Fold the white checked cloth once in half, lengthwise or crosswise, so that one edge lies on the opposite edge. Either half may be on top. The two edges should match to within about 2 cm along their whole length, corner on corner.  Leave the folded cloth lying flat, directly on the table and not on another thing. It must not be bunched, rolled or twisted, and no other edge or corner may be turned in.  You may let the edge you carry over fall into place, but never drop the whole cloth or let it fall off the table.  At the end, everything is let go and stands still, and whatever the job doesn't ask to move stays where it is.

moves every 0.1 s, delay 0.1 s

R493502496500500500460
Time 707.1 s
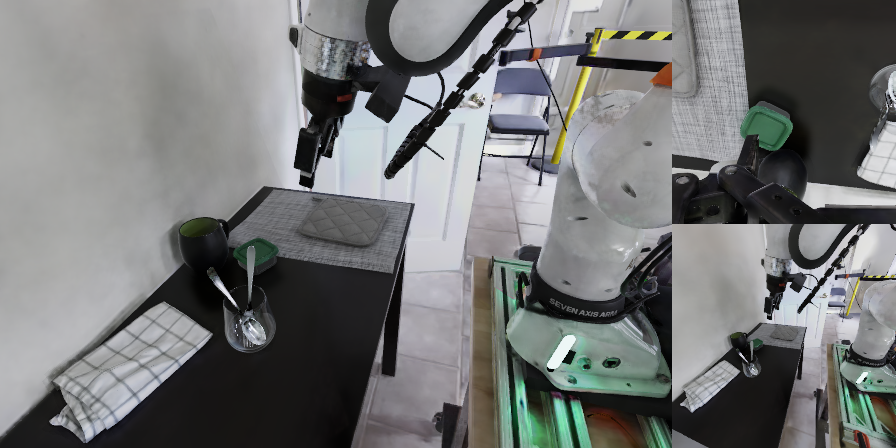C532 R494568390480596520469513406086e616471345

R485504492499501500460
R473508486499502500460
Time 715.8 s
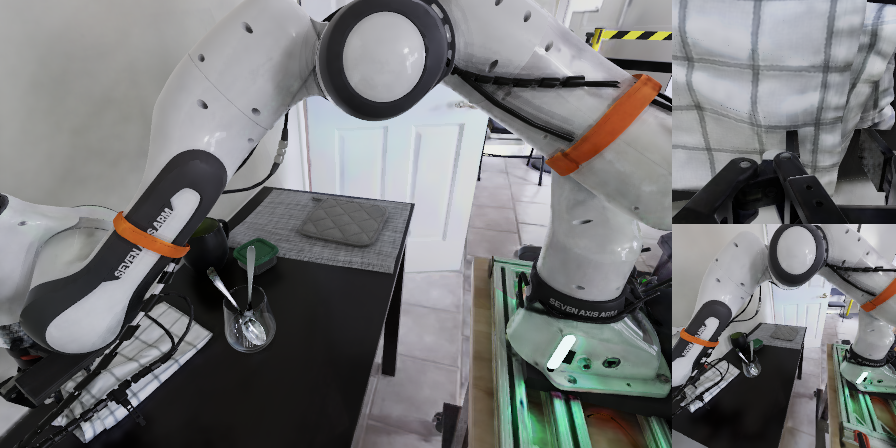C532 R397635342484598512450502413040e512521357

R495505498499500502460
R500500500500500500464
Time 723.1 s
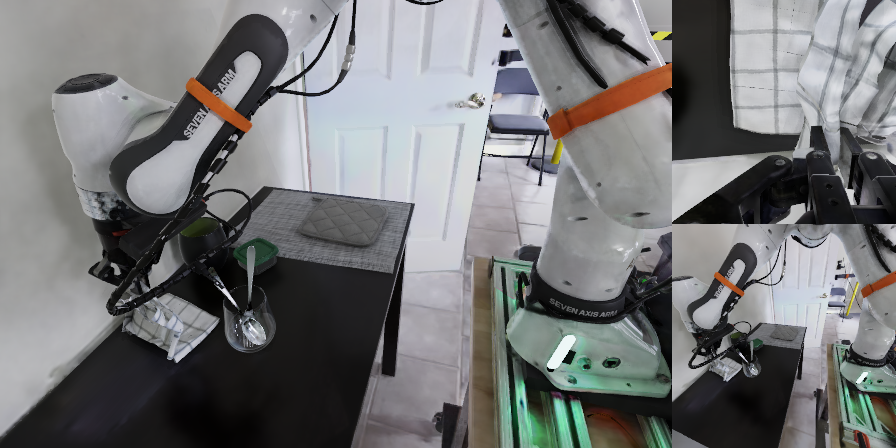C532 R416612375484598507458500409009e531492373

R527508523492499503491
R525508519492498504491
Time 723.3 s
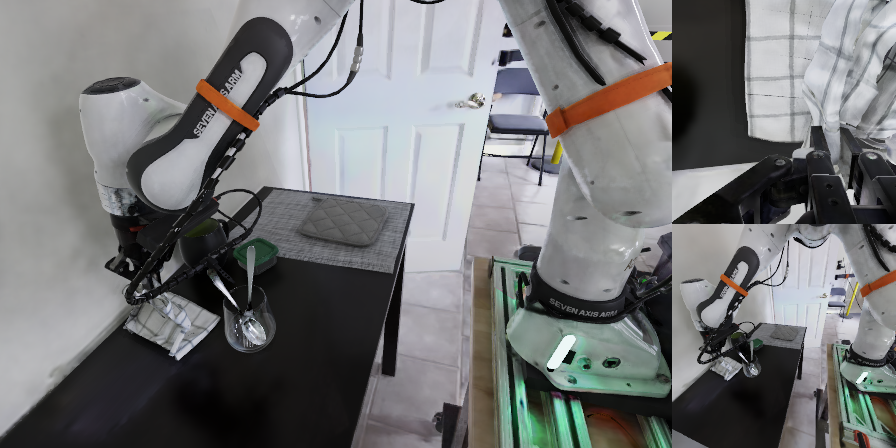C532 R419614380483599504458496409009e532492376

R522505513493498503491
R519505508494498503491
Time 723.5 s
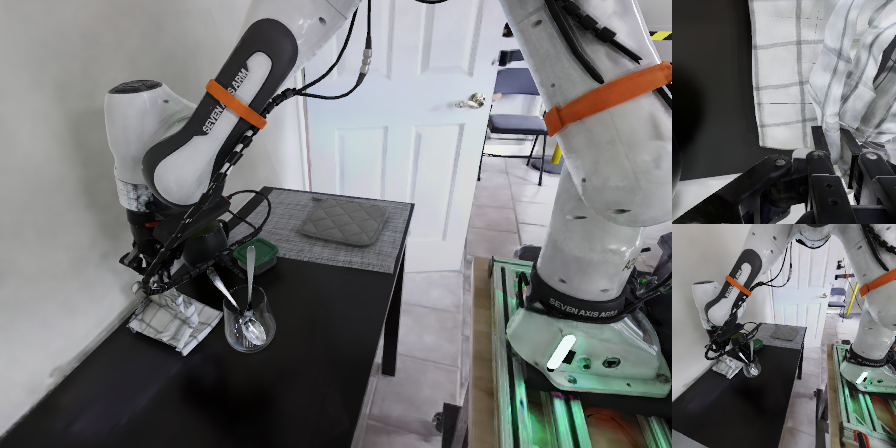C532 R421617384482598500458492410009e533492379

R516505504495499503491
R514506502496499503491
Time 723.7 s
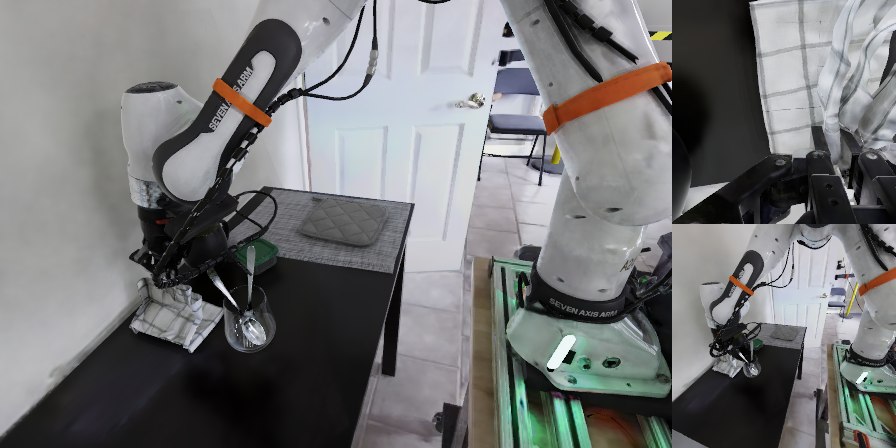C532 R422618386481598497458489410009e534492381

R513506501496499502491
R512506501497499502491
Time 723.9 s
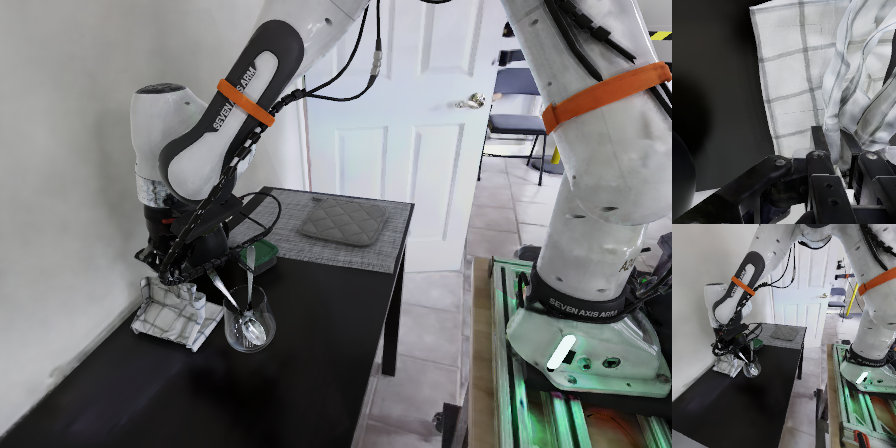C532 R424619387480598496458488410009e535492382

R511507501497499502491
R510508500497499502491
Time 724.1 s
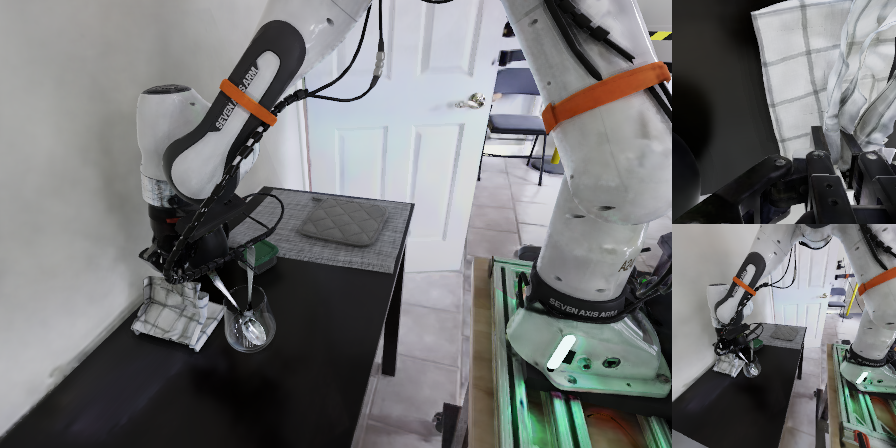C532 R424619388480598495458487410009e535492383

R509509500496499503491
R508507498497499502491
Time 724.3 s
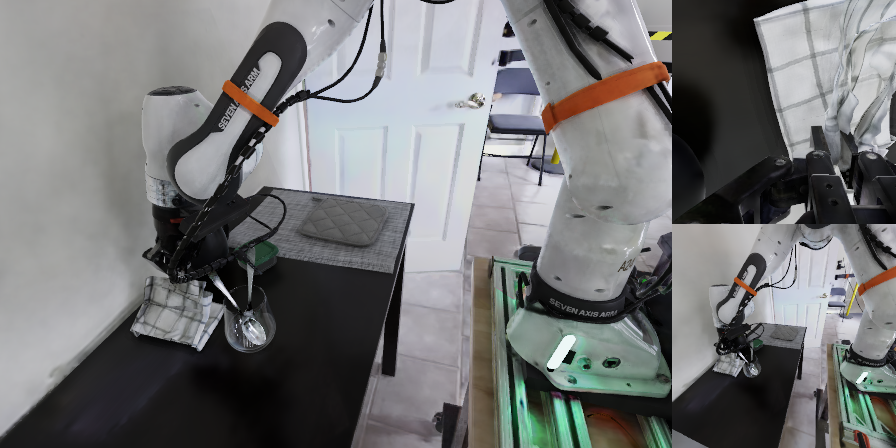C532 R425620389480598494459486410009e535492384

R507505497497499502491
R505502496
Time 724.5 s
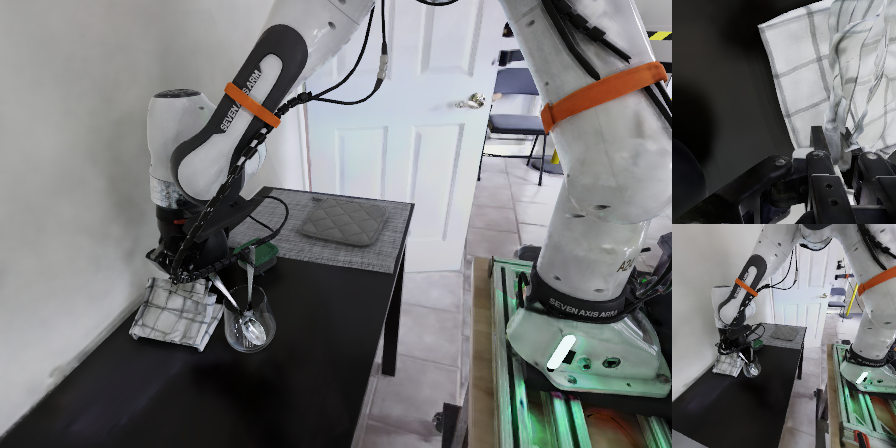C532 R426621390479598493459485410009e536493385

R505500495
R504500495
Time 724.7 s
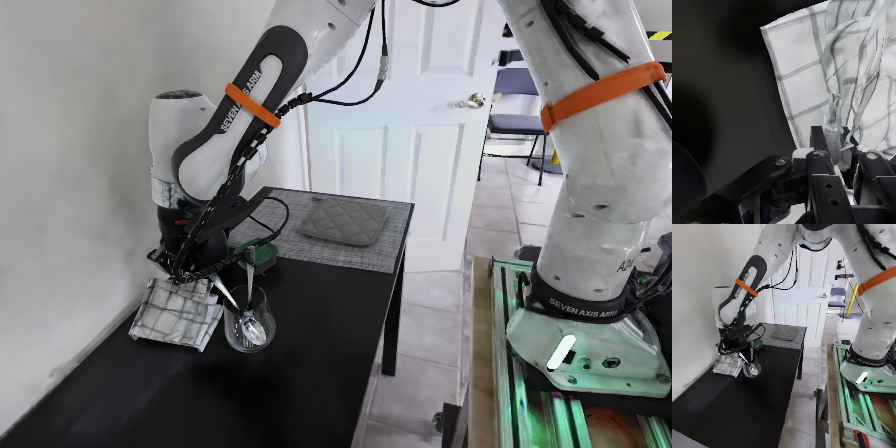C532 R426622390479598492459484410009e536493385

R505500496
R505500497
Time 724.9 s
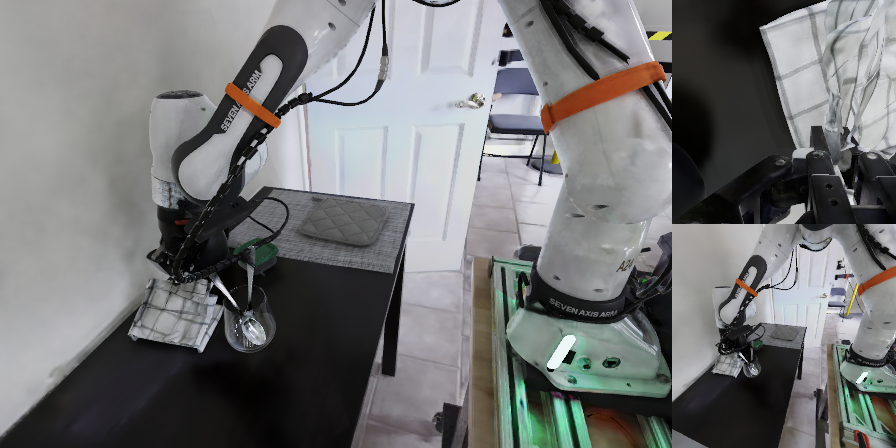C532 R426622389479597491459483410009e536493386

R505500498
R503499499
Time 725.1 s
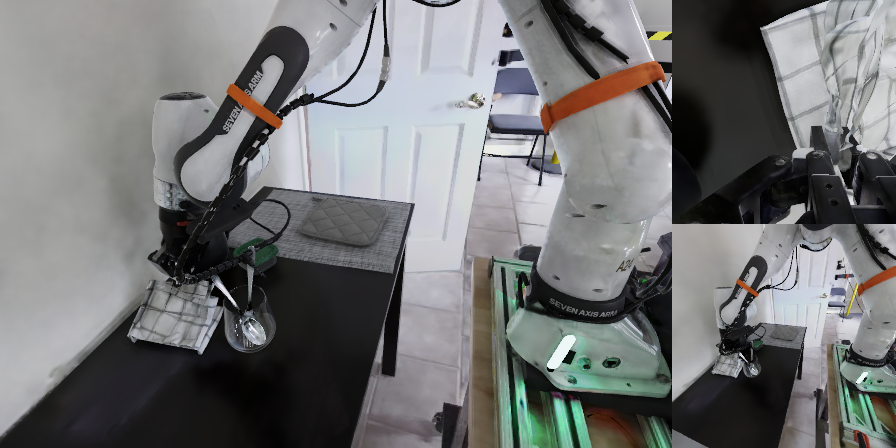C532 R426622389478597491459482410009e536493386

R502498500
R502497500
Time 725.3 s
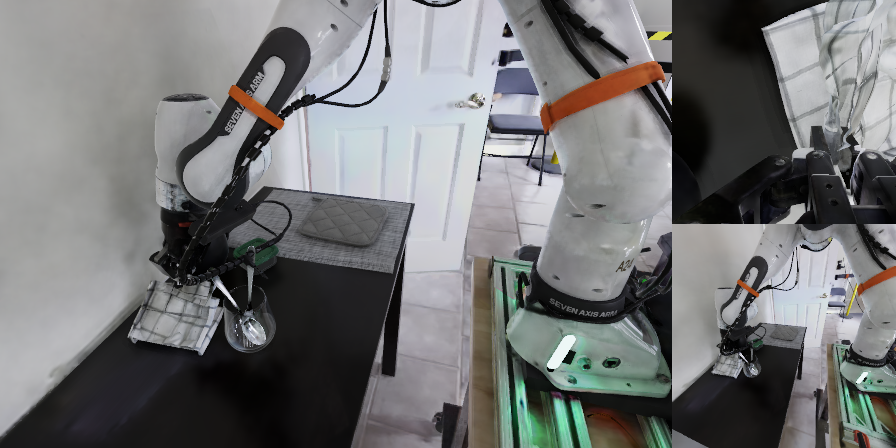C532 R427622388478597490460482410009e536493386

R501497501
R501497501
R501497501
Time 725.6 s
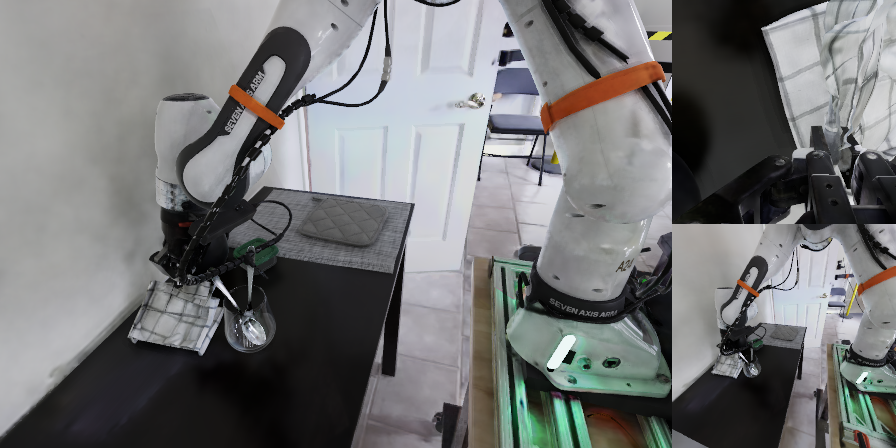C532 R427622388478597490460482410009e536493386

R501498501
hold
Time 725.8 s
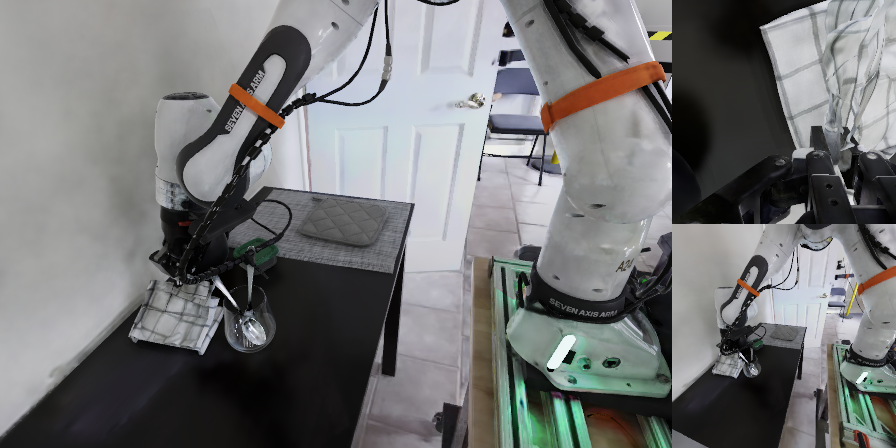C532 R427622388477597491460482410009e536492386

hold
hold
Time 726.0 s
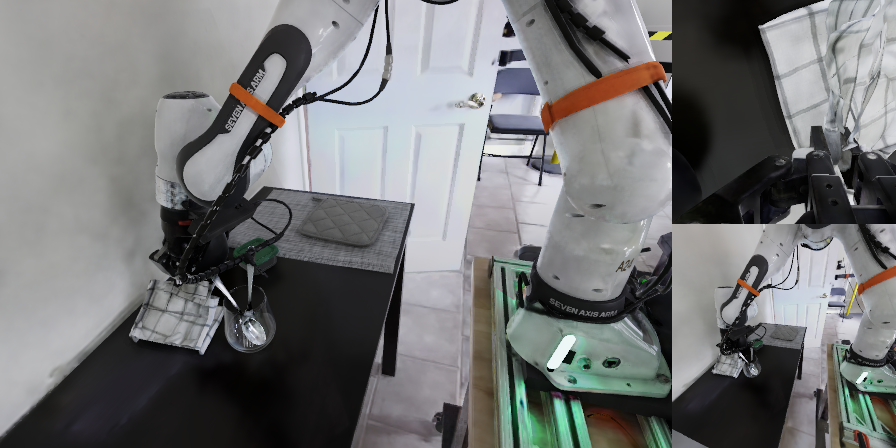C532 R427621388477597491460482410009e537492386

hold
R502500503501500500514
R503500505501500500511
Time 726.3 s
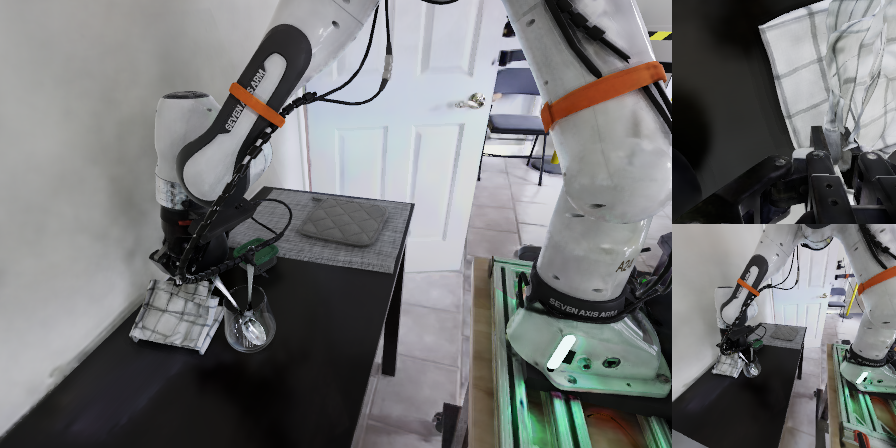C532 R427621388477597491460482410009e537492386

R505498508501500500521
R505496510501500500512
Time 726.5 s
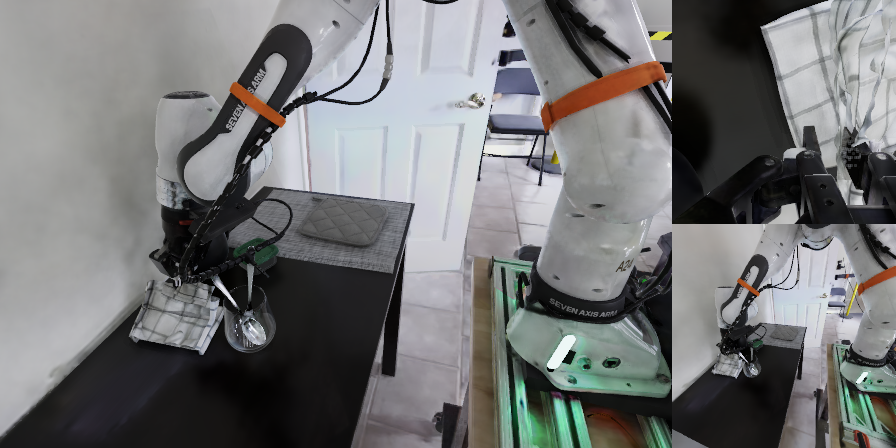C532 R427621389477597491460482410019e537492386

R506490511501500499510
R506484511
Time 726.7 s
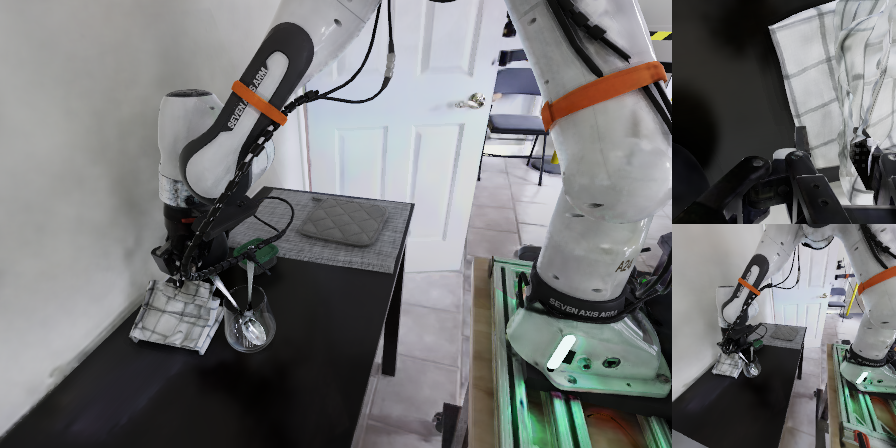C532 R428621390477597491460482410029e537491386

R506473508502500496500
R507464506503500494500
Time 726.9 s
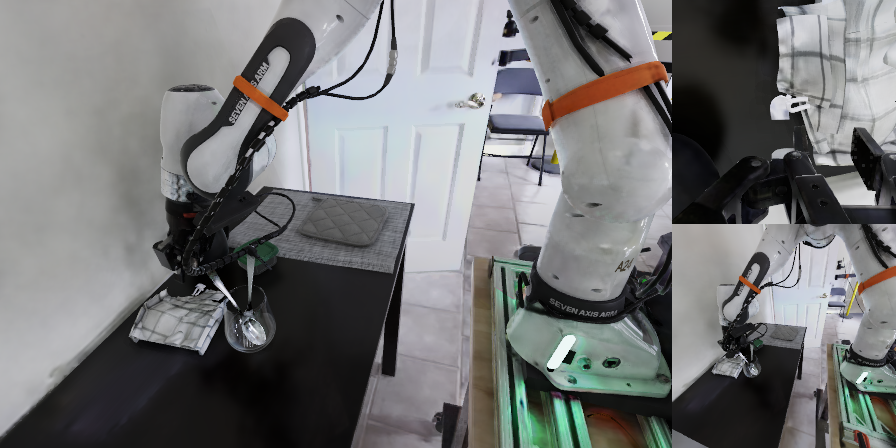C532 R428619392477597492459483410030e539490386

R504454500504500491500
R500447496505501490500
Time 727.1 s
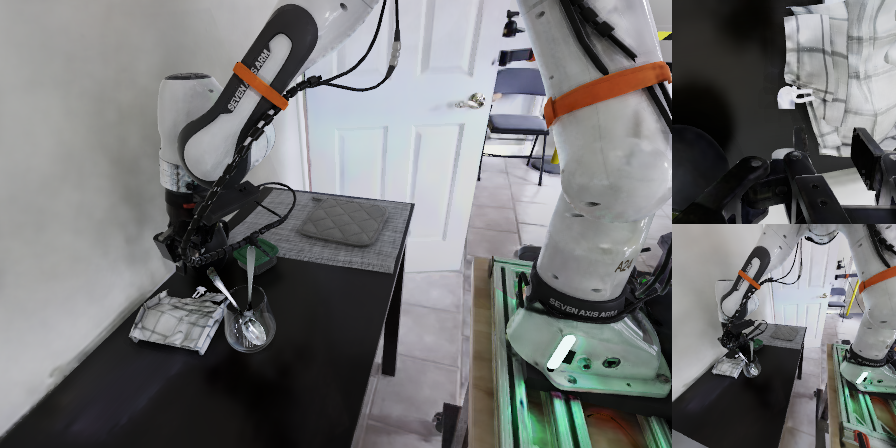C532 R430614394480598493459486410030e541488384

R495446492506502489500
R491448488507503489500
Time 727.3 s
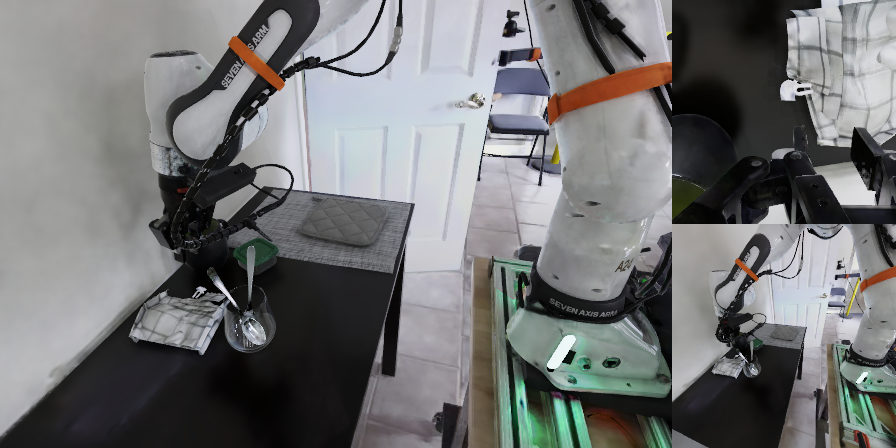C532 R431606393485599495459489409030e543485382

R491460490507503490500
R490471495507503491500
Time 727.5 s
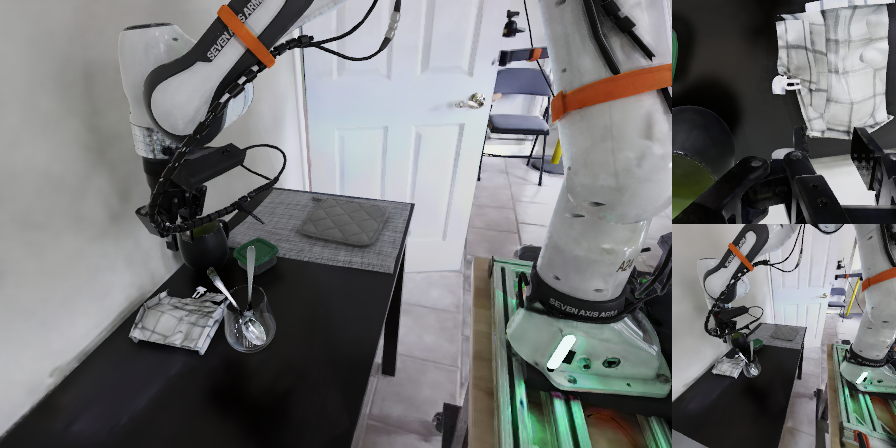C532 R430600391488599497459492409030e544483379

R492485502506503494500
R493495507505503496500
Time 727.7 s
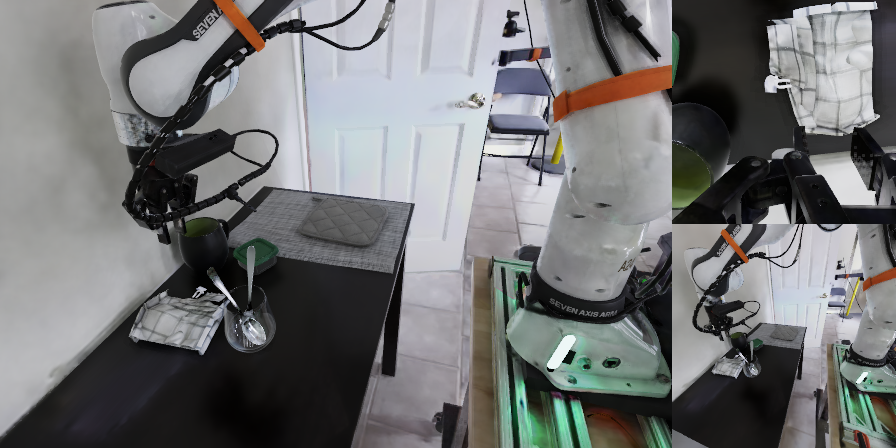C532 R429593388493600499459496409030e544482376

R494501510504503498500
R494503510504503498500
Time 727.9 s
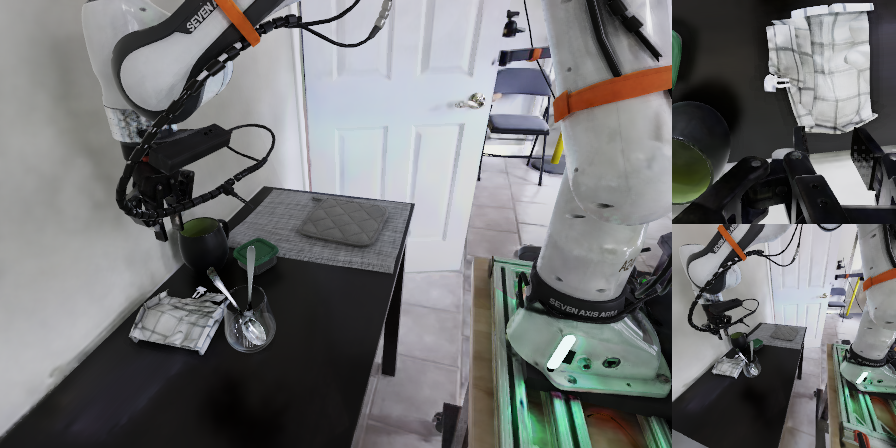C532 R429592387494600499458497409030e544482376

R494503509504502498500
R494503508504502498500
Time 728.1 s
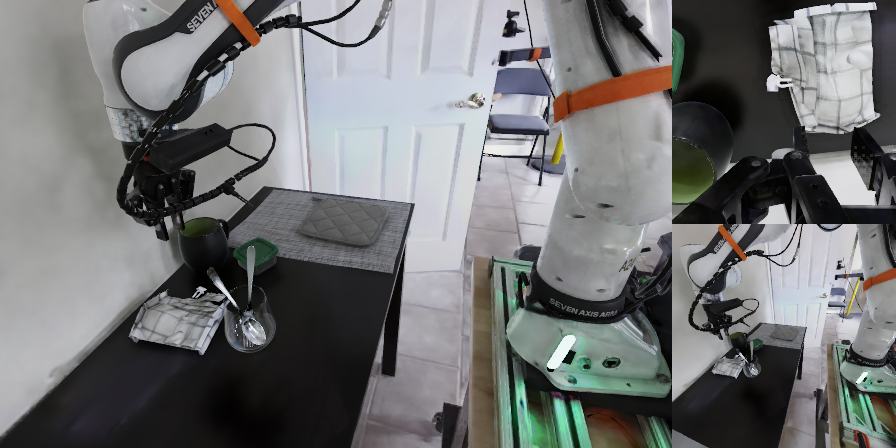C532 R429592388494600500458498409030e544482376

R493503505503502499500
R493504503
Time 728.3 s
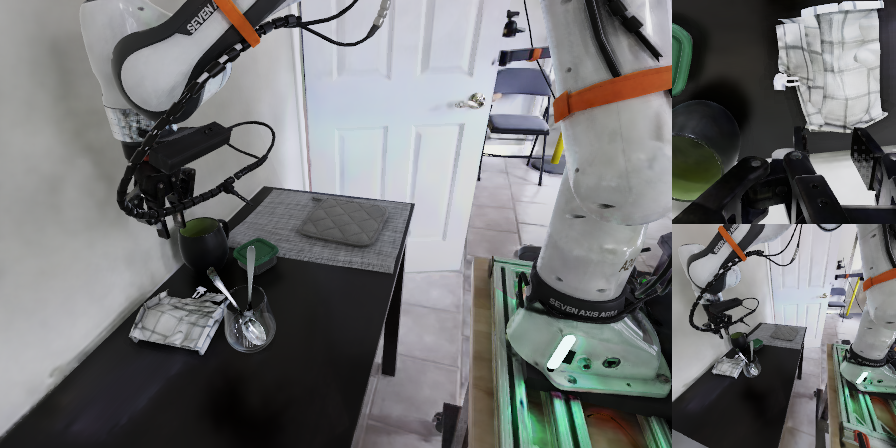C532 R429592389495600502457500410030e543482376

R495504501
R497503501
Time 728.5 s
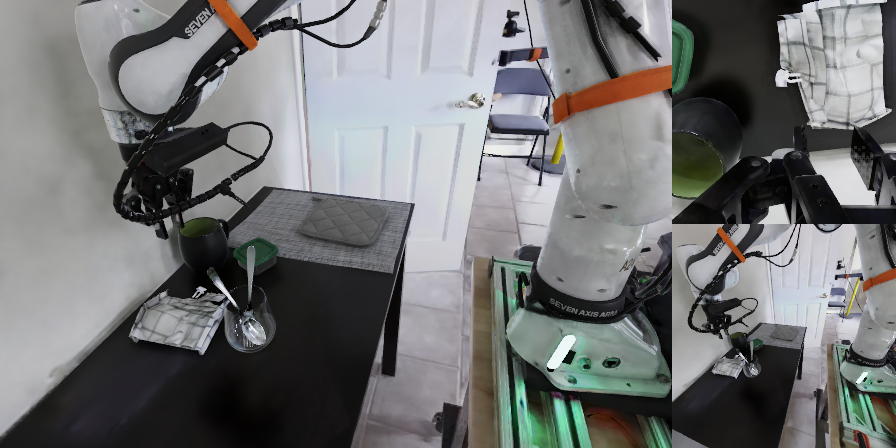C532 R428592390496600503456501410030e542483376

hold
hold
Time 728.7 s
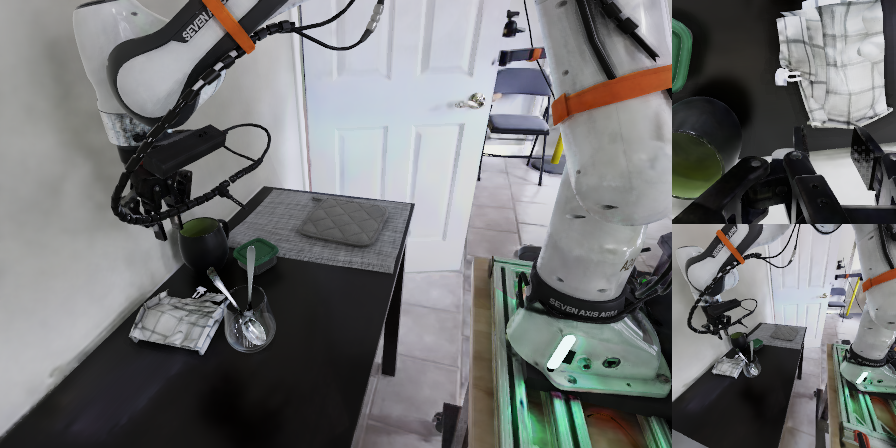C532 R428593390496600503456501410030e542484376

R501498500
R502498499
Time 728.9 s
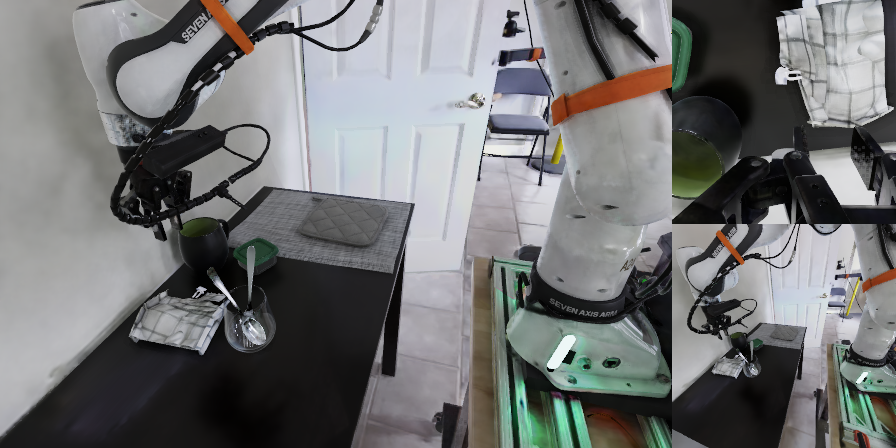C532 R427593390496600503456501410030e541484376

R502498499
R502499499
R502499499
R502499499
R502499500
R502499500
R502499500
R502499500
R502499500
R502499500
R502499500
R502499500
R502500499
R502500499
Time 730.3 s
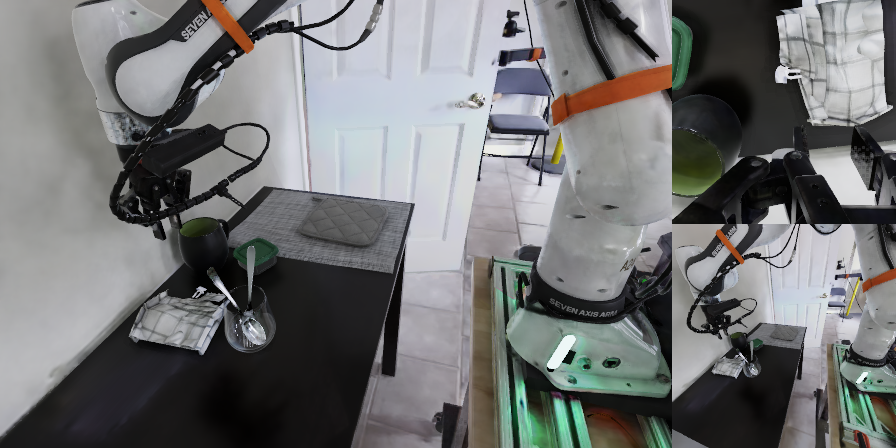C532 R427593390496600503456501410030e542484376

R502501499
hold
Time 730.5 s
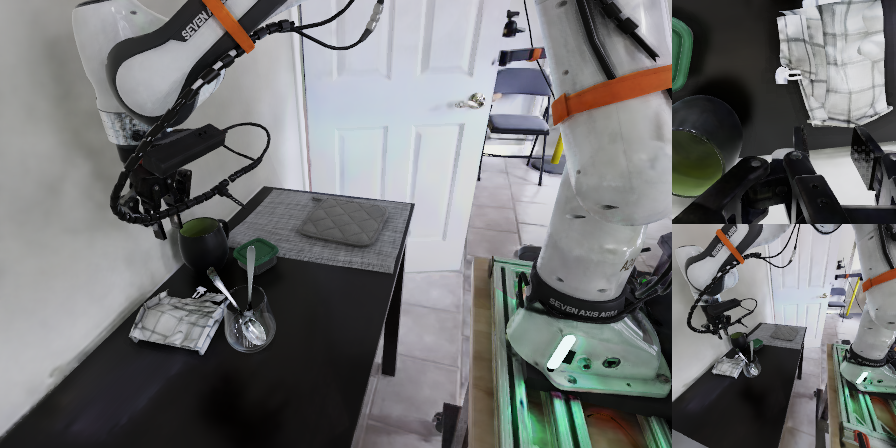C532 R428593390496600503456501410030e542484376

hold
hold
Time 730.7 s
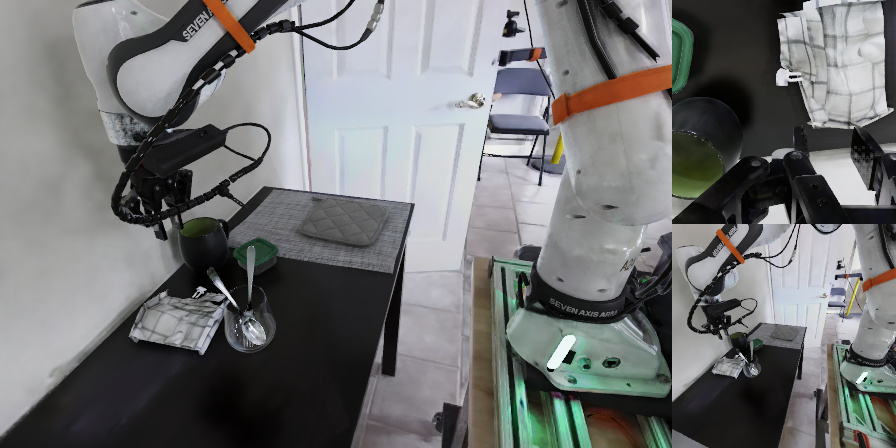C532 R428593390496600503456501410030e542484376

hold
hold
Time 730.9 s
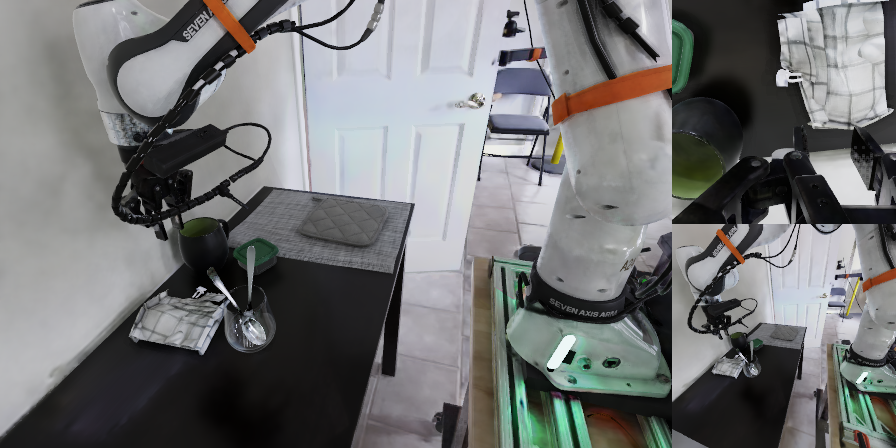C532 R428593390496600503456501410030e542484376

hold
hold
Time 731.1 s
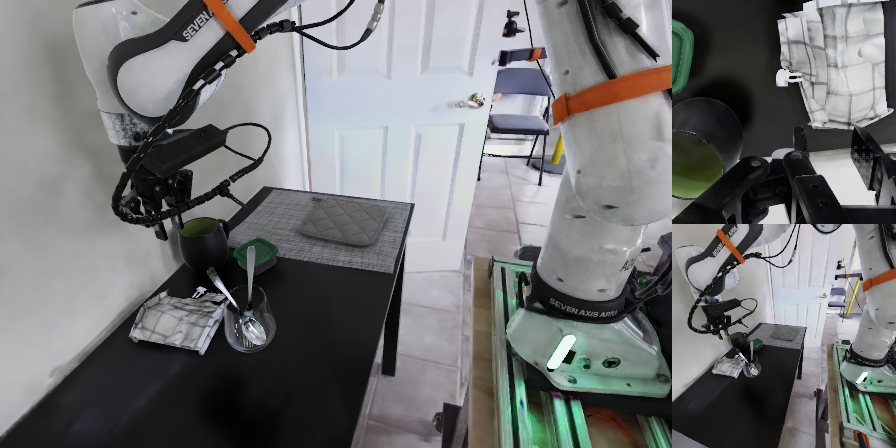C532 R428593390496600503456501410030e542484376

hold
hold
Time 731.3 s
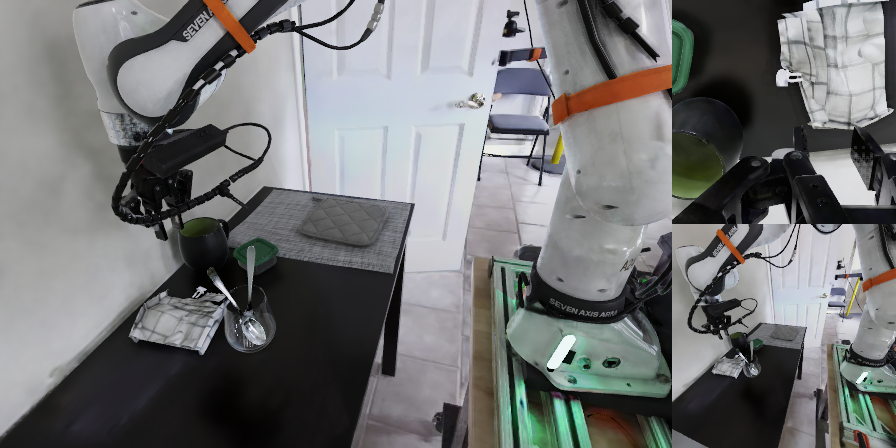C532 R428593390496600503456501410030e542484376

hold
hold
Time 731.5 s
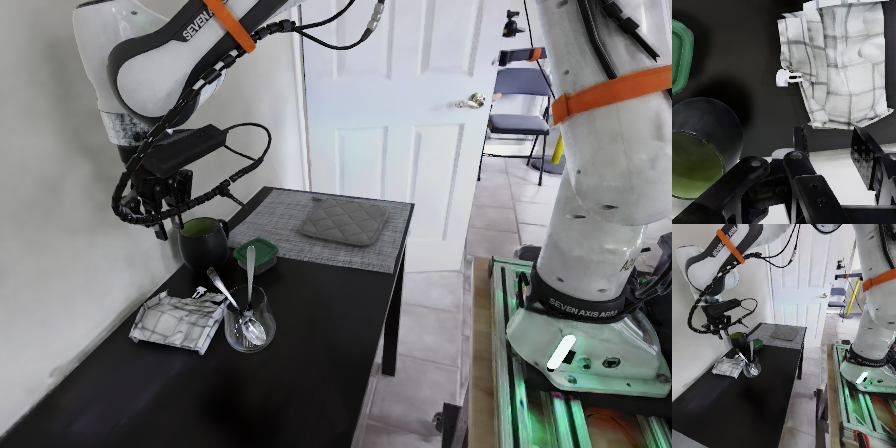C532 R428593390496600503456501410030e542484376

hold
hold
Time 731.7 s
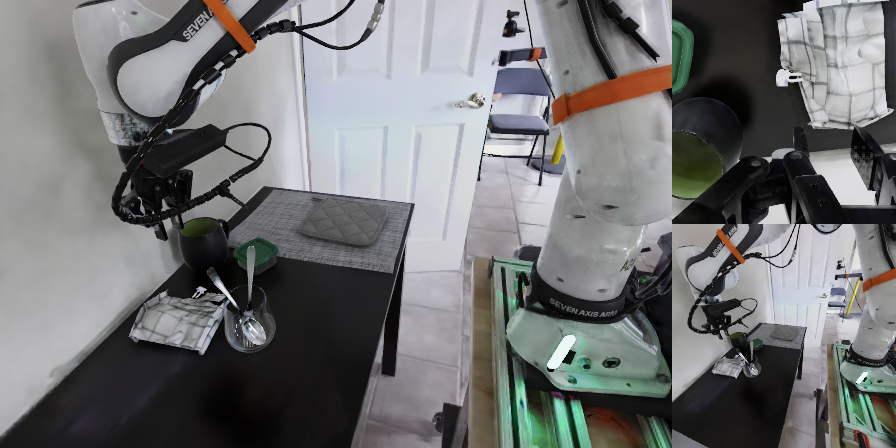C532 R428593390496600503456501410030e542484376

hold
hold
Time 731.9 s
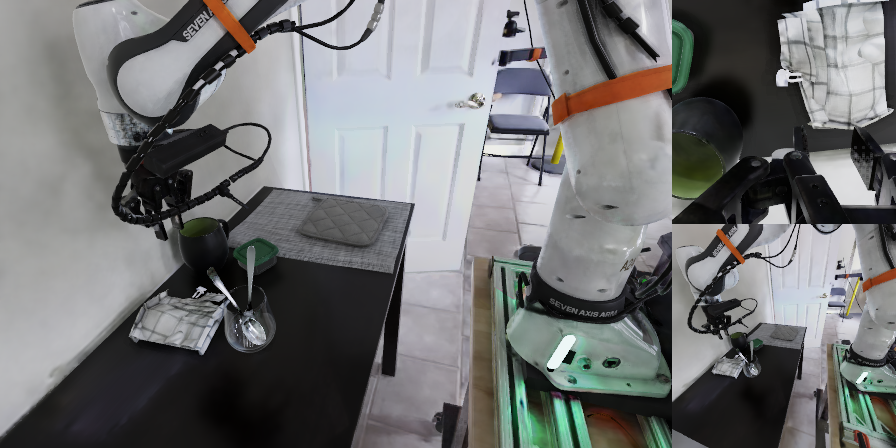C532 R428593390496600503456501410030e542484376

done
